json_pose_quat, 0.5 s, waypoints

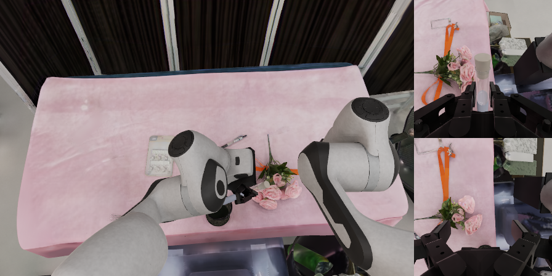R 326 -248 293, -3 1 -100, -100 0 3, 85. L 308 -62 254, -1 -55 -83, -100 2 0, 19. Camera -13 54 1158, 47 1 -88, 0 -100 -1
{"right": {"position": [0.326, -0.248, 0.293], "rotation": [0.009, 0.706, -0.708, -0.013], "gripper": 0.085}, "left": {"position": [0.308, -0.062, 0.254], "rotation": [0.206, 0.669, -0.686, 0.201], "gripper": 0.019}}

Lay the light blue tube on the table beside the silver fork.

{"left": {"position": [0.330, 0.107, 0.195], "rotation": [0.028, 0.706, -0.707, 0.022], "gripper": 0.000}}
